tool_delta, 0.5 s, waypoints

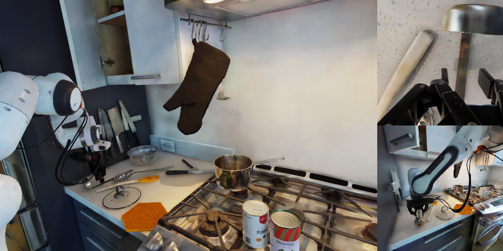R -513 533 1044, 2 100 2, -76 1 65, 45. Camera 564, -2 26 97, 100 8 0

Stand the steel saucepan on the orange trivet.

R499493460500500500501
